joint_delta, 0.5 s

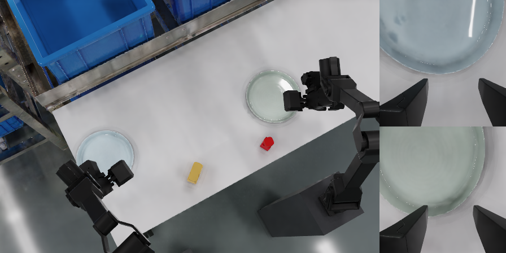R joints -25 108 51 -26 -17 -1, 307 -338 80, 23 22 -95, -36 -89 -29, 42. L joints 17 119 68 -33 21 10, 372 298 79, 19 -32 -93, 7 -94 34, 46. Camera 105 174 1475, 21 -12 -97, -47 -88 0

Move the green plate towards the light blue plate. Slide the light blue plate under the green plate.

R411650706344451450499 L608649742350513407494
